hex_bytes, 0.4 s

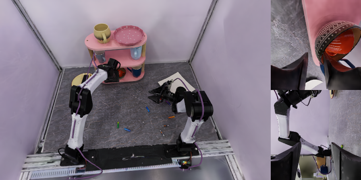R 91 783 514, -90 1 44, 0 100 -2, 61. L -144 837 690, -5 88 48, -4 -48 88, 29. Camera 925, -1 82 57, 100 1 0

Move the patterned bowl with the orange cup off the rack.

8008008008008008004628017FC7FD800800800ABD
